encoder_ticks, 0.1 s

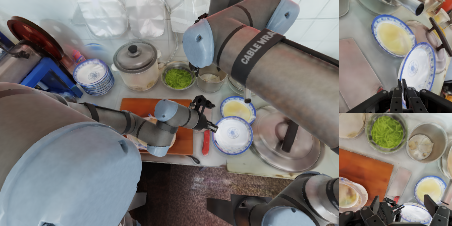R joints -52 -94 -95 -81 90 18, 490 -96 280, 0 0 -100, 34 -94 0, 88. L joints -113 -111 -135 5 54 1, 348 -161 79, 12 -70 -71, -60 -62 51, 5. Camera 73 0 744, 45 7 -89, 8 -100 -4
1452,982,971,1121,3073,2250,88,759,787,512,2100,2659,2060,5

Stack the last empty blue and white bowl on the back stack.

1452,982,971,1121,3073,2250,88,755,840,493,2067,2661,2055,0
